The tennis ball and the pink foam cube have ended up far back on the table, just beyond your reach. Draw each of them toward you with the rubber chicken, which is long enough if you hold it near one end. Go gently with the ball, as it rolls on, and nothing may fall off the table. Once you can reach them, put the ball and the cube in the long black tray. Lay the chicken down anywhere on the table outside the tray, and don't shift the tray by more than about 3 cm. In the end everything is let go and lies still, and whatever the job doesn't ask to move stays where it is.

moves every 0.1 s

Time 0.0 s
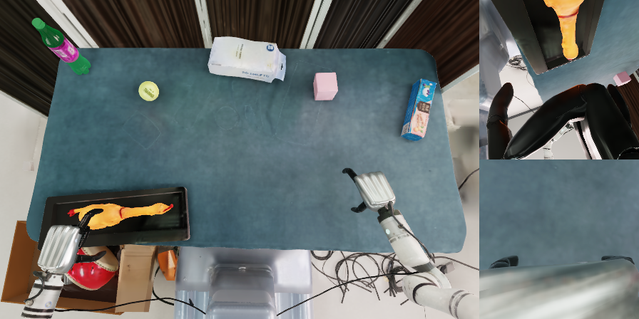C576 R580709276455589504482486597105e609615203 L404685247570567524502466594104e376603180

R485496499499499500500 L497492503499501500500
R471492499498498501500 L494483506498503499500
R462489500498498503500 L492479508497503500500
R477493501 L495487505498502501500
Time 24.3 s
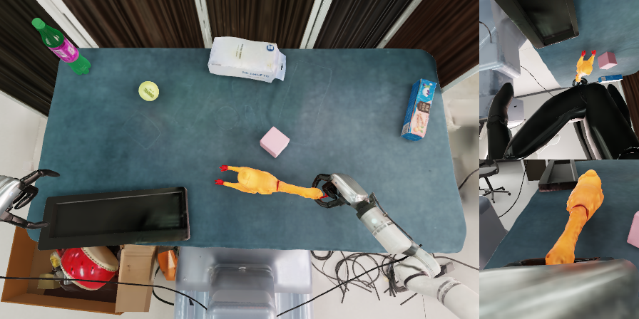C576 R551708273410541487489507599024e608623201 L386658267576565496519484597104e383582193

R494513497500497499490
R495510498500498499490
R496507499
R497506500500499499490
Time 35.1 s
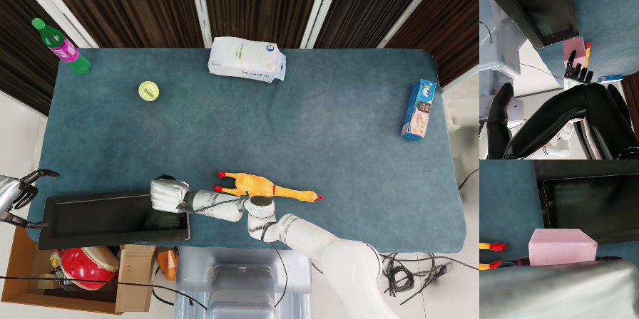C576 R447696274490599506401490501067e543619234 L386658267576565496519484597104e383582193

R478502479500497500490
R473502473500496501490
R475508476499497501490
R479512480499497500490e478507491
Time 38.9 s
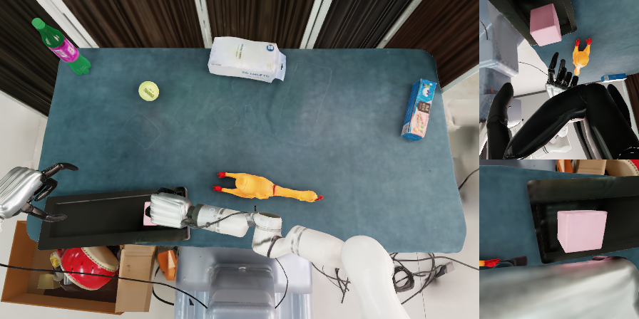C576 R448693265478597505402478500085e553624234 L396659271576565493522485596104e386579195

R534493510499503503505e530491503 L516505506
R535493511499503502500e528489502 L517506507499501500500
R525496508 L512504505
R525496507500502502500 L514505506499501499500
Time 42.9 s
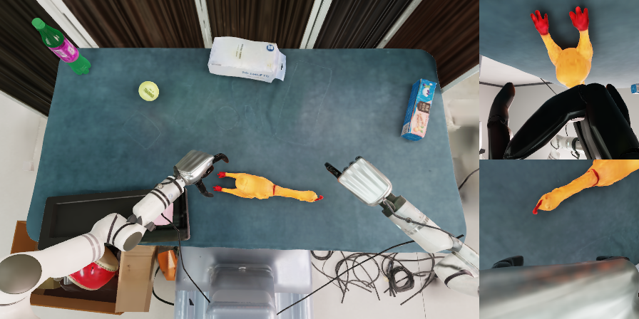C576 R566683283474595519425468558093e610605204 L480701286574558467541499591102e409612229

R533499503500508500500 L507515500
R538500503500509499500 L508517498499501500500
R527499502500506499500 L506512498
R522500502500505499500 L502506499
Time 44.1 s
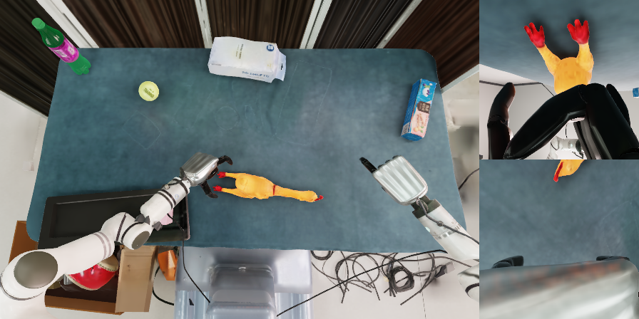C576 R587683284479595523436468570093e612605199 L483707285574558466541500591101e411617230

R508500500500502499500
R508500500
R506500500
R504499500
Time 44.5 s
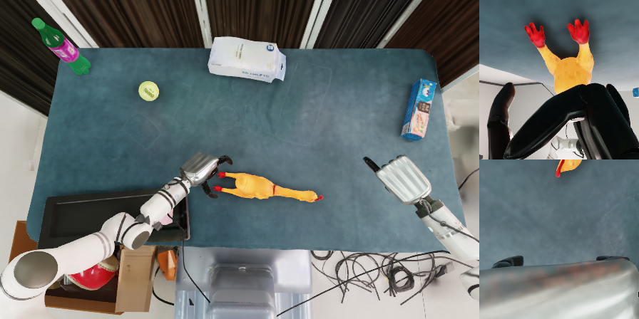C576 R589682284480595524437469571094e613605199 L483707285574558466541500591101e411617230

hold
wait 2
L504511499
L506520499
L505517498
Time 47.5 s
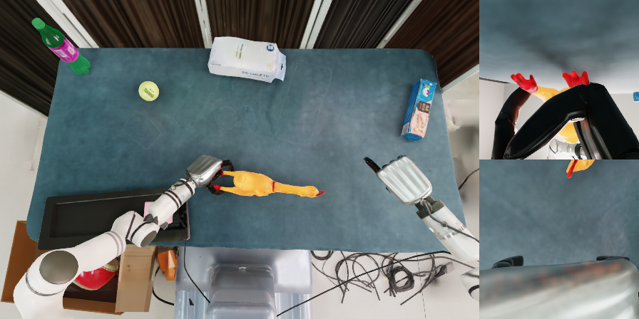C576 R590682284480595524437469571094e613605199 L484713286577555466540500592064e413624229

L476470510500491497490
L468480507500488498490
L465485507501487498490
L466490504500487498490
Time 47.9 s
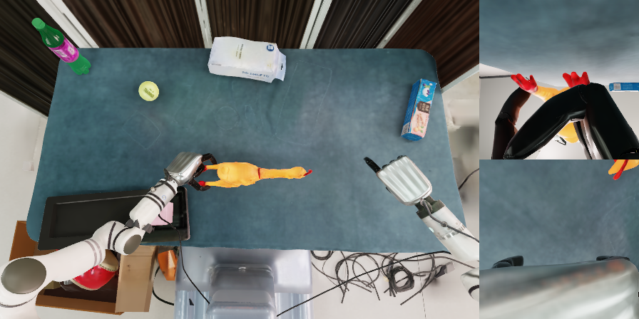C576 R590682284480595524437469571094e613605199 L474706289582553478527499596064e406618227

L466491505500488499490
L465491505500487499490
L463491505501487500490
L464492504501487499490
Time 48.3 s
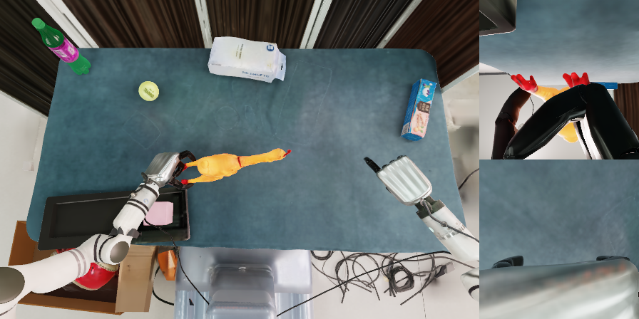C576 R590682284480595523437469571094e613605199 L458702291585552495507498600064e400614223

L463492504501487499490
L463493503500487499490
L463494502500487500490
L464495501500487500490
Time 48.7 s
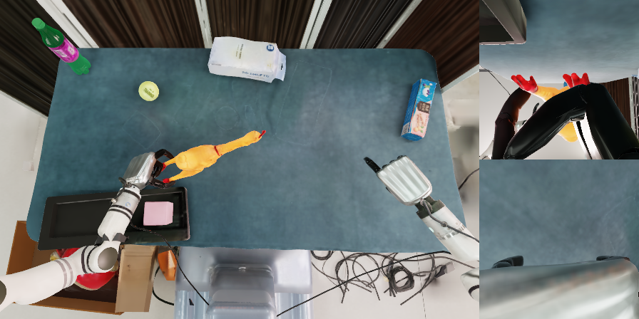C576 R590682284480595523437469571094e613605199 L443700292585551511489498599064e395612219

L464495501501487499490
L463496500501488500490
L463497499500488500490
L464498499500488500490
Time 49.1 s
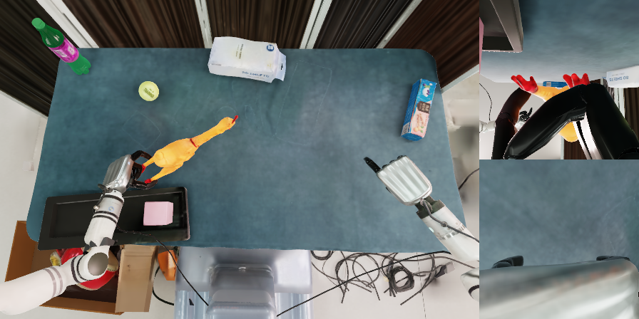C576 R590682284480595523437469571094e613605199 L428699292582551526471498596064e392610216

L463499499501488500490
L463500498501488500490
L463500497501487500490
L478499499501492500490
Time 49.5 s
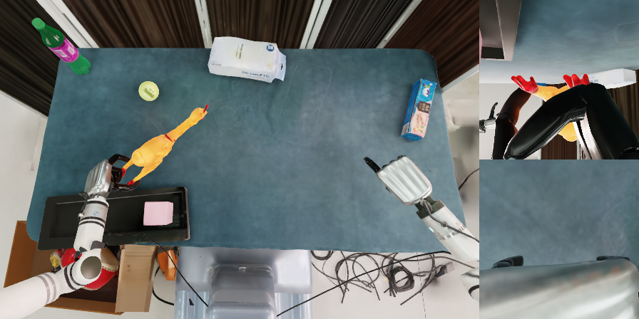C576 R590682284480595523437469571094e613605199 L414700291577551539456498590064e389611213

L478500499500493500490
L470501497500491500490
L461502496500488500490
L476501498501492500490
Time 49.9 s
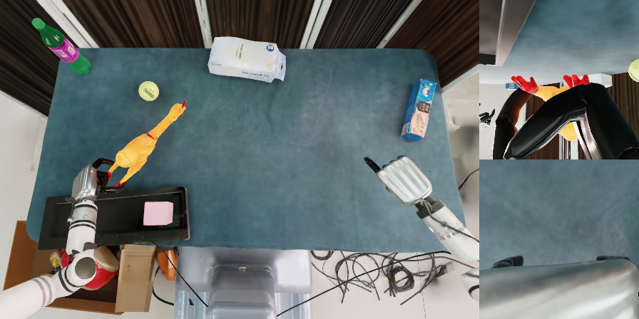C576 R590682284480595523437469571094e613605199 L403701290571551548445498583064e388612211

L477501498501492500490
L471503497501490500490
L463503495500488500490
L478501497500493500490
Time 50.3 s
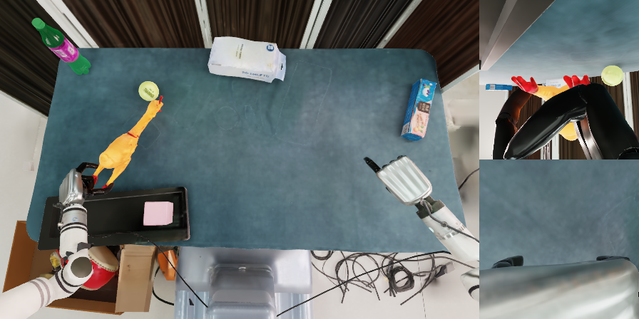C576 R590682284480595523437469571094e613605199 L392703288564551557434498575064e387613209

L477501498501493500490
L469503499501490500490
L465505497500488500490
L471505504500489500490
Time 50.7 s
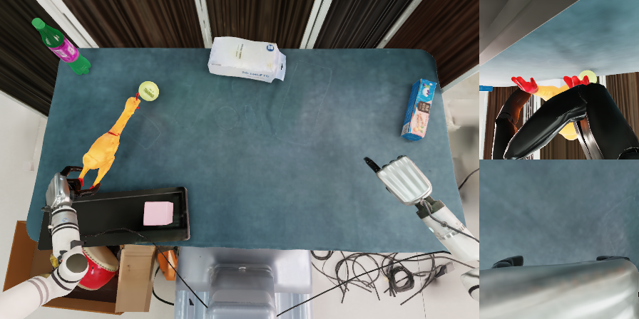C576 R590682284480595523437469571094e613605199 L379704288555551566424498565064e387615209

L473507512500489500490
L485507525500491499490
L497508533500494499490
L504504523
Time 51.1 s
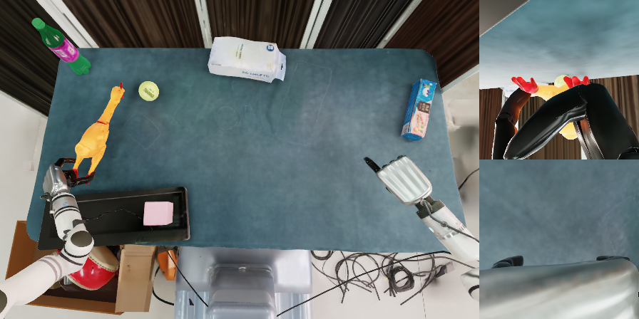C576 R590682284480595523437469571094e613605199 L374707297548551572418498557064e393619215

L507504522500499499490
L506506530499498500490
L511505533
L511506527500499500490
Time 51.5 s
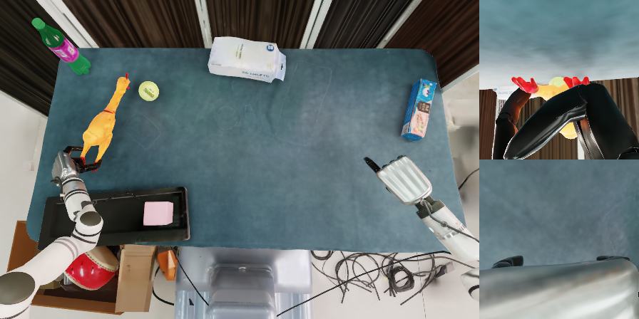C576 R590682284480595523437469571094e613605199 L377710308546552572416498555064e400624220

L508505523
L509505521
L506503515499499499490
L505503512
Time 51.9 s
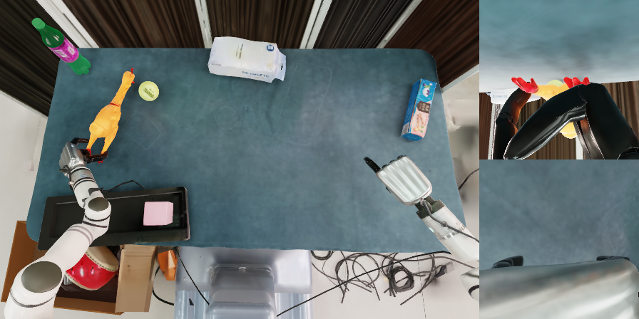C576 R590682284480595523437469571094e613605199 L379712315545553572416498554064e407629224

L504502511
L504503509500500500490
L504501508
L504501507
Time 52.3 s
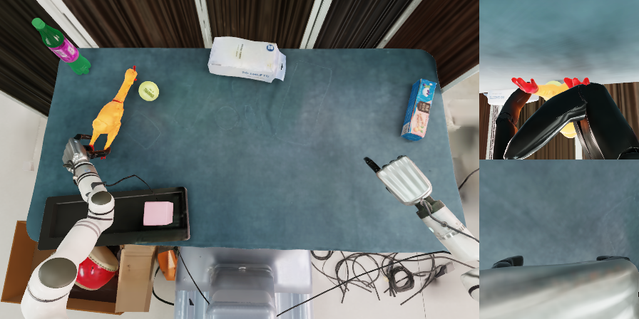C576 R590682284480595523437469571094e613605199 L381713318545554572416498554064e412632225

L503501507499500500490
L503501507
L503500507
L502501504
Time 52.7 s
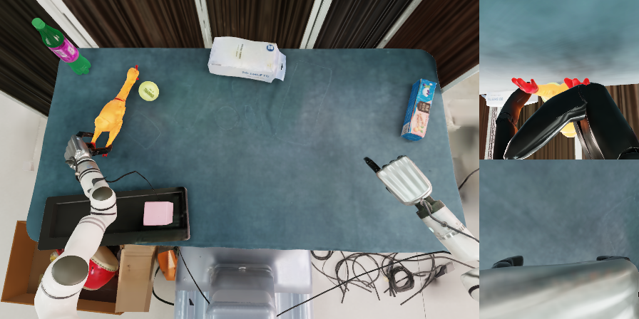C576 R590682284480595523437469571094e613605199 L381714320545555571416499554064e415634226

L502500502
hold
hold
L500498501
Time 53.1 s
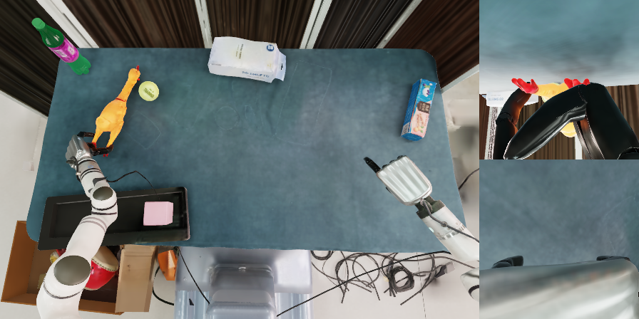C576 R590682284480595523437469571094e613605199 L382714320545555571416499554064e416635226

L500498501
L499498501
L499498501
hold
hold
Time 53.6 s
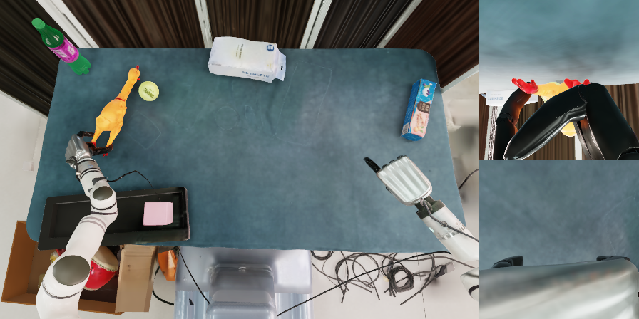C576 R590682284480595523437469571094e613605199 L382714321545554571416499554064e416634226

hold
hold
L504501502500502500490
L508502504499503500490
L511502504499503500490
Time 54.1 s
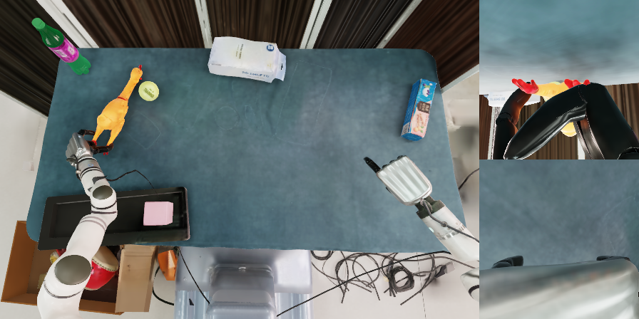C576 R590682284480595523437469571094e613605199 L383713322546555570417499556064e416634226

L513503504499503498490
L512504503499503499490
L512504503
L513505502501502501490
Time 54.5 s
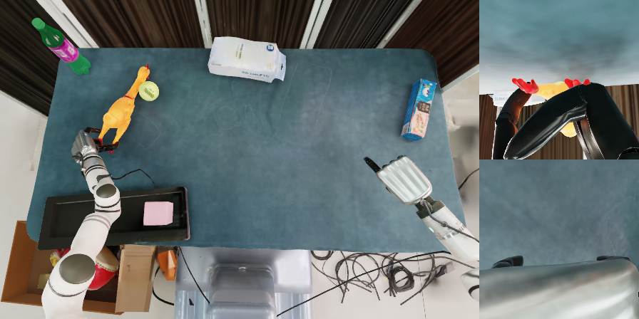C576 R590682284480595523437469571094e613605199 L388714323549554569419499558064e418635226

L513505502501503501490
L511505501500504501490
L510504501501505501490
L510505500501506501490
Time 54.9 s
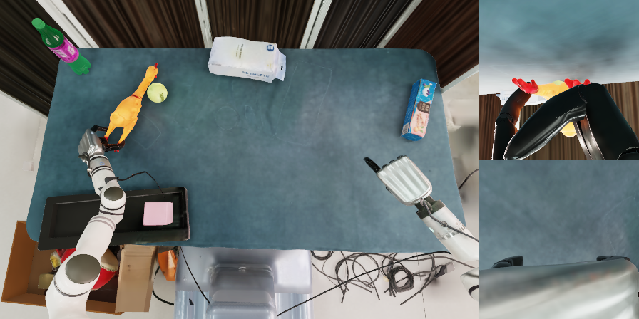C576 R590682284480595523437469571094e613605199 L392715325552553567422497563064e419636226

L509506498500507501490
L509505498500508501490
L509504499500508501490
L508502499499508501490
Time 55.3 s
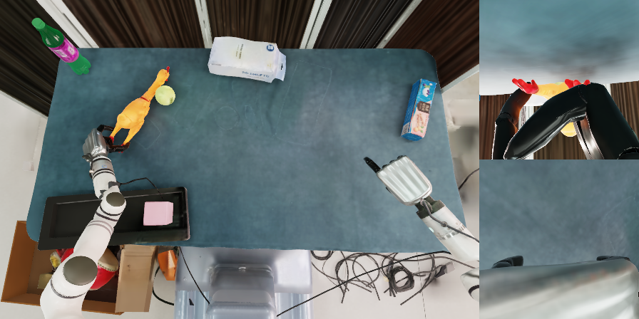C576 R590682284480595523437469571094e613605199 L396716324559552562429496570063e417636225

L509502498499508501490
L508502497499508501490
L508502497499508501490
L508501497499508501490
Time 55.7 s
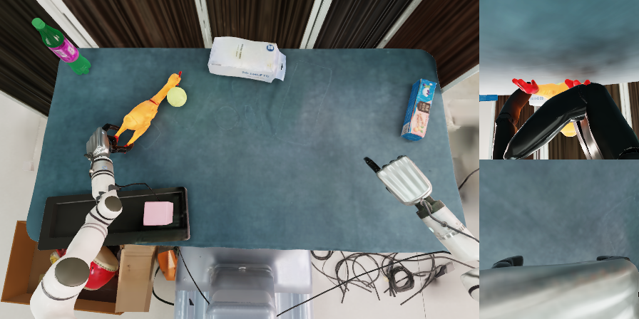C576 R590682284480595523437469571094e613605199 L400716324565553555437496578063e414635224

L508502496499508501490
L507502496500508501490
L507502496500508501490
L508503496499508501490
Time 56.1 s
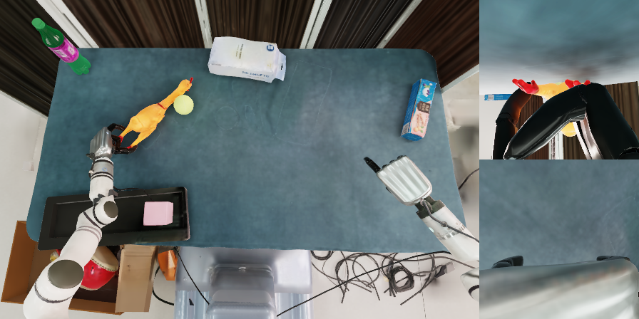C576 R590682284480595523437469571094e613605199 L404716323571552548446496584063e411634223

L507502496499508501490
L507502495499508501490
L506501495499508502490
L506502495499508502490
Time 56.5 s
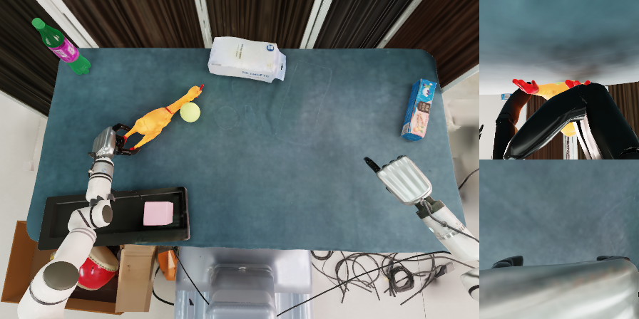C576 R590682284480595523437469571094e613605199 L407716322575552540455496589063e410634223

L507503495500508501490
L506503494500508502490
L507503493499508502490
L508502493499507501490
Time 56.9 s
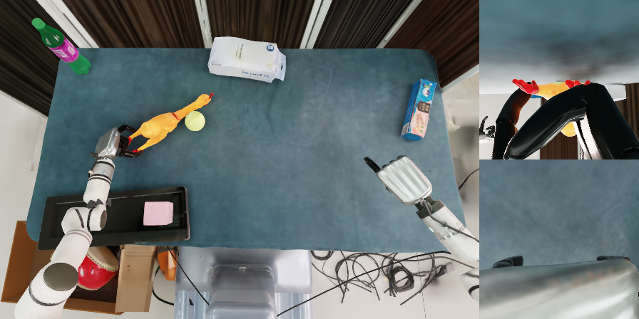C576 R590682284480595523437469571094e613605199 L411716320579552531466496594063e409634222

L506502493500507502490
L508502489500505501490
L508502486500503501490
L510501485
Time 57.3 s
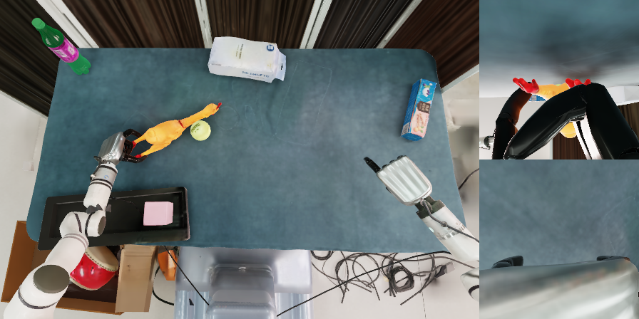C576 R590682284480595523437469571094e613605199 L415717315580554525473496596063e406632221

L508499485
L508499485
L507499486
L506499488
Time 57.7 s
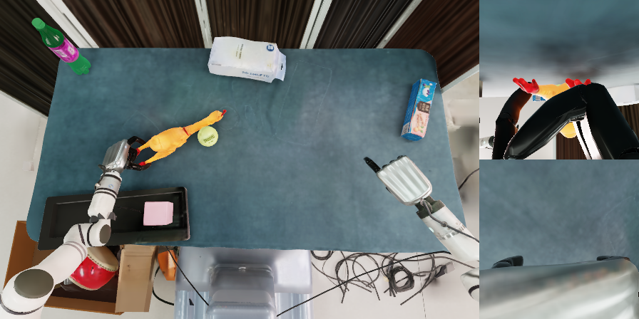C576 R590682284480595523437469571094e613605199 L419717308581554525473496596063e402628220

L505500489
L502499494
L502500495
L501500494
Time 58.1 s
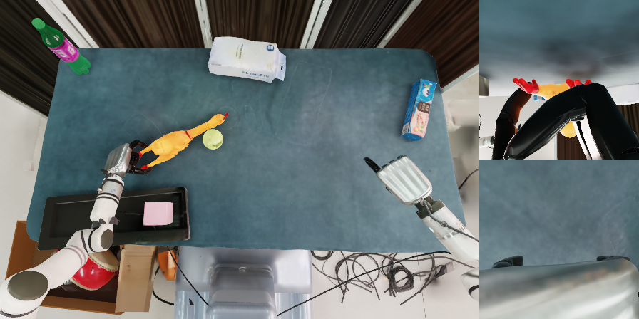C576 R590682284480595523437469571094e613605199 L421716306581553526472496596063e400627219

L502500493
L501500494
L502501494
L502501494
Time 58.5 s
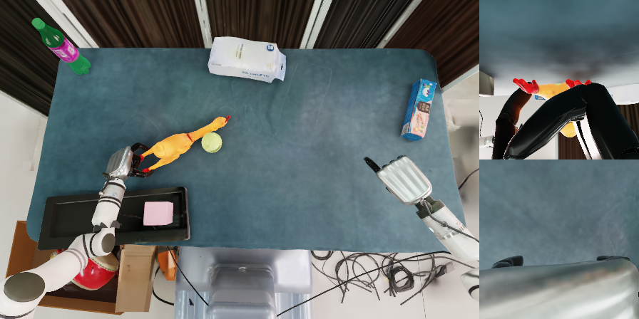C576 R590682284480595523437469571094e613605199 L422716303581553526472496596063e400627219

L501501496
L499501498
L498501498
L498501498
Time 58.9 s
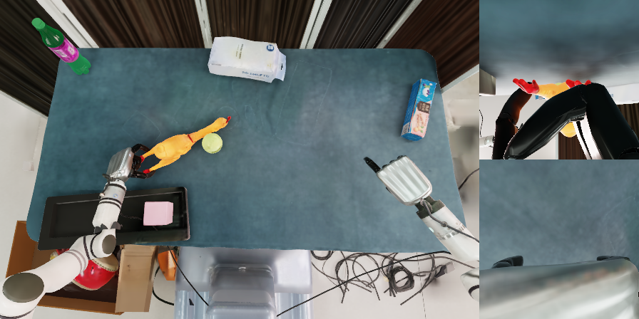C576 R590682284480595523437469571094e613605199 L422716303581553526472496596063e399627219

L498501499
hold
hold
hold
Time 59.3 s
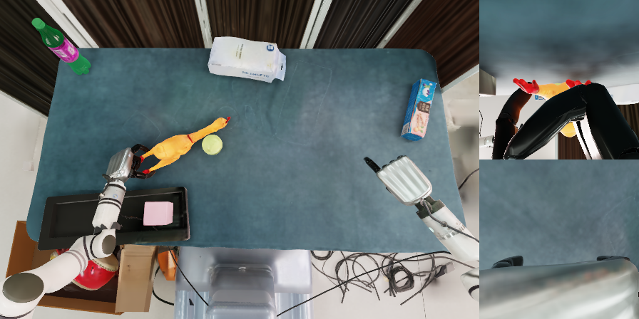C576 R590682284480595523437469571094e613605199 L422716302581553526472496596063e399627219

hold
hold
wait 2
L498500501500495498490
L496500502500489495490
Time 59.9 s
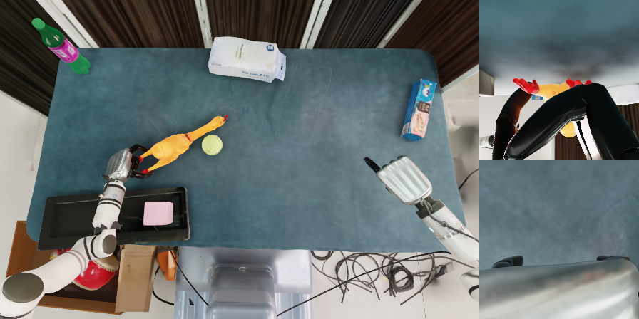C576 R590682284480595523437469571094e613605199 L421717303580553528469496595063e399627219

L497501502500485494490
L498504502499485495490
L500504503499488497490
L500504503499491499490
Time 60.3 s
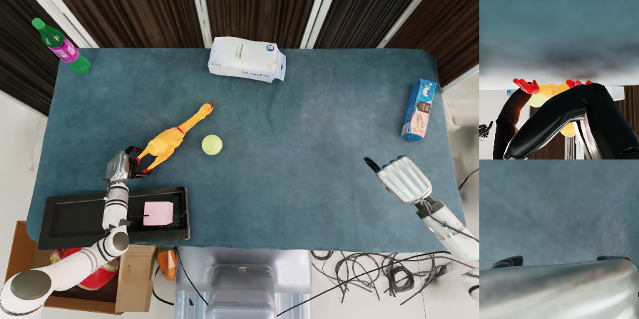C576 R590682284480595523437469571094e613605199 L419718303575550544450499586063e402629220

L501505502498491499490
L501505502497494501490
L502505501496497502490
L502503501497499502530
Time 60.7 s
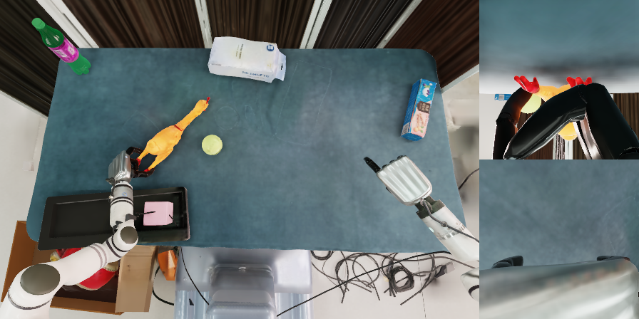C576 R590682284480595523437469571095e613605199 L418720304570554547444502583063e405629222

L502501500499500500530
L502501500500500500523
L502501500500500500506
hold
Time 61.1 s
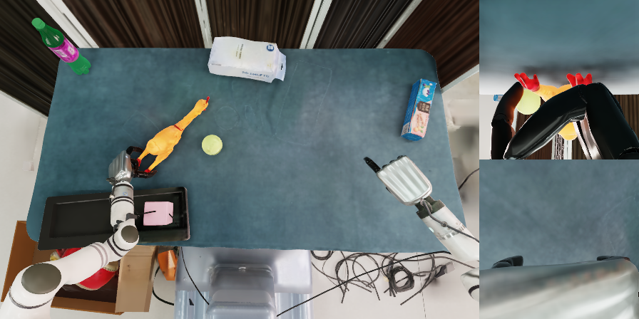C576 R590682284480595523437469571095e613605199 L418720304570554547443502582082e405628223

L502500500
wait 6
L498482497500505503500
L497464494500509507500
L493456496501510510500
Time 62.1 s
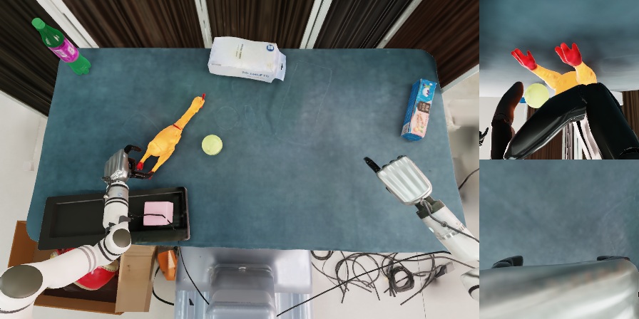C576 R590682284480595523437469571095e613605199 L419714302571557542449500586083e402622223

L496460495500510510500
L505470497500511510505
L512477501500512510505
L520485501500514511507
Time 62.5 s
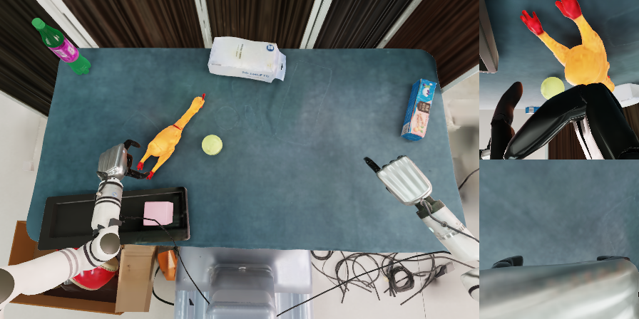C576 R590682284480595523437469571095e613605199 L422700301567569528467493594086e401608225

L522488503500514512506
L524491503500513511506
L524490504500513511505
L523491503499513512507
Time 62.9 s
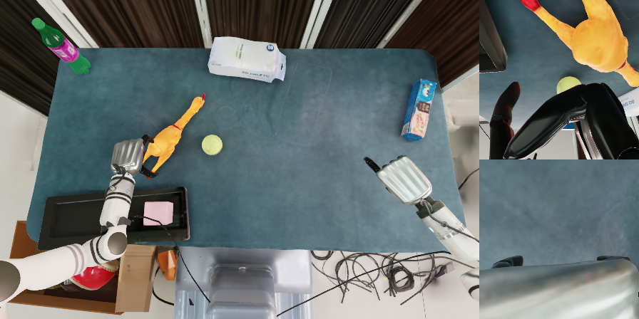C576 R590682284480595523437469571095e613605199 L432697301558580516488490599090e406603228

L524491504500513511506
L524494506500513511506
L524497509499514511505
L526500512499514511500
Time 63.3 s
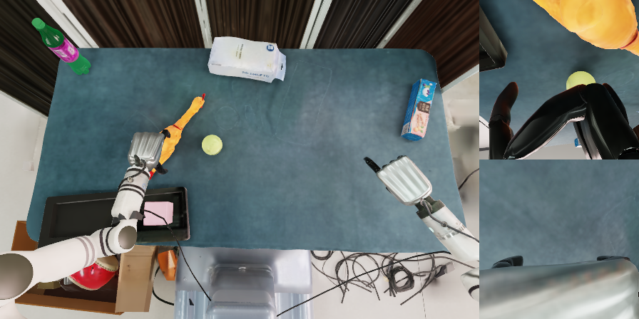C576 R590682284480595523437469571095e613605199 L443695304546589505509489599094e413599232

L526503513499513511500
L528506516499513511500
L527508518499513511500
L525508517499513510500
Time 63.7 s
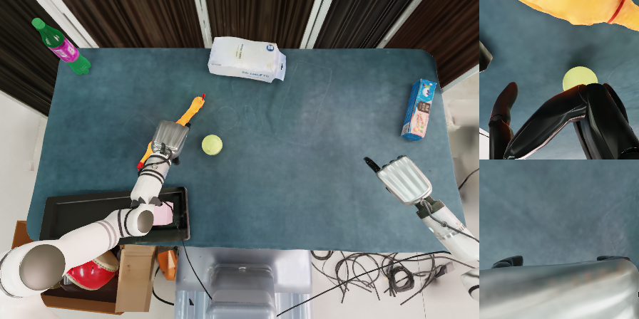C576 R590682284480595523437469571095e613605199 L453696310533594498527492596095e423600235

L520508514499511509500
L516506511500508507500
L510504505500505504500
L507503505500504504500
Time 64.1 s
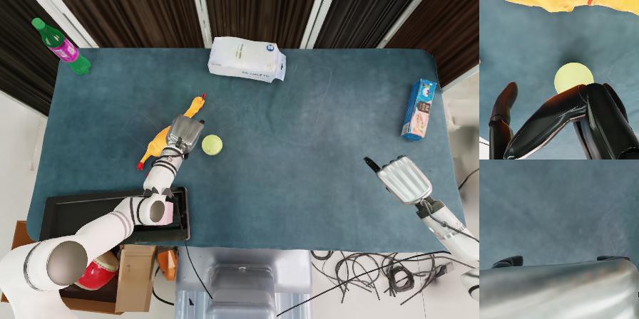C576 R590682284480595523437469571095e613605199 L460699315523597494540496592095e429602237

L507503507500504504500
L509502506499504503500
L506502504499504503500
L505502504500503503500
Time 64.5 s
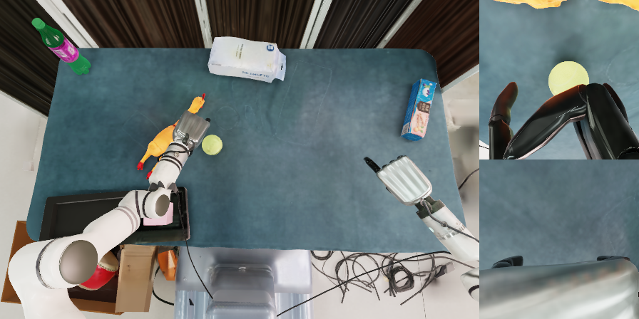C576 R590682284480595523437469571095e613605199 L463700317518598493544498590095e432603237

L504502504500503503500
L505502504500503503500
L504501504500503503500
L504501502
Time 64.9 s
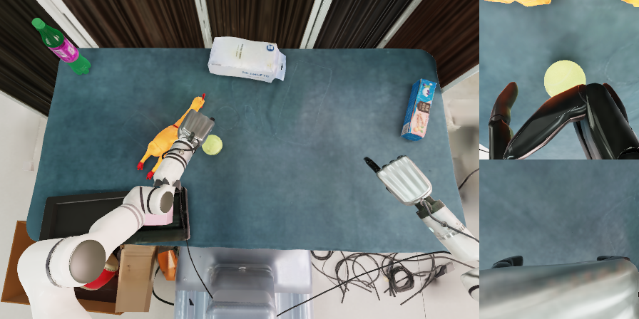C576 R590682284480595523437469571095e613605199 L466700318515599492548500588095e435604238

L501501502
hold
hold
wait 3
L505510498502501503500
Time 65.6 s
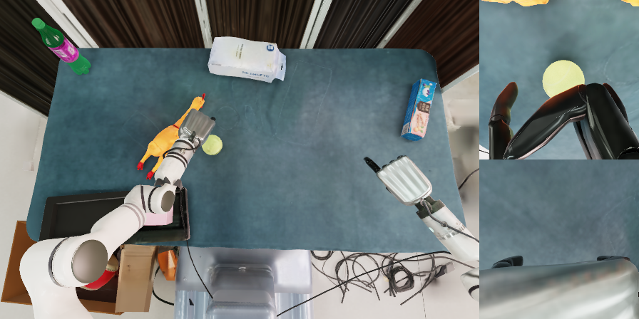C576 R590682284480595523437469571095e613605199 L466701319513599493548500588095e436605238

L510518496503501505500
L512517494502500504500
L508512498502499503500
L506510500502499502500
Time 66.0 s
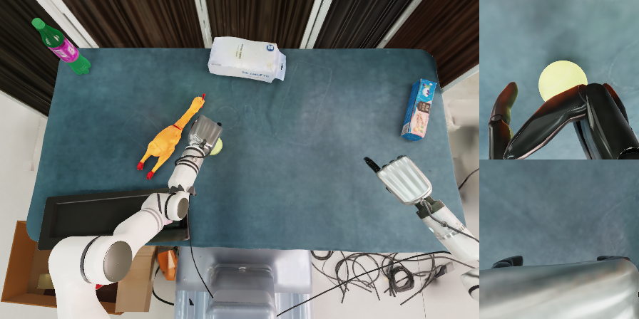C576 R590682284480595523437469571095e613605199 L470708317507600496549500587095e442611238

L505511498501500502500
L504508499
L503504499
L502503500501500501496
